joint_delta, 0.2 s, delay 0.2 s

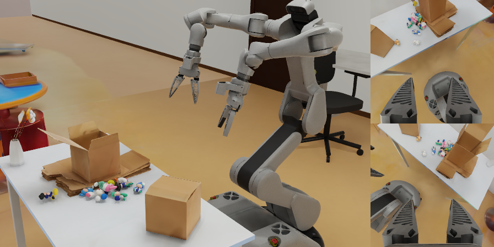R joints 30 -70 -92 -119 121 -79 -35, 350 -244 277, 31 5 -95, 65 -74 17, 119. L joints -31 43 111 -124 -146 28 62, 321 43 203, 32 -10 -94, -45 -89 -6, 119. Base. Camera 1449 1484 897, -51 -79 -34, -84 54 0

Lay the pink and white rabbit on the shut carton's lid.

B519501500
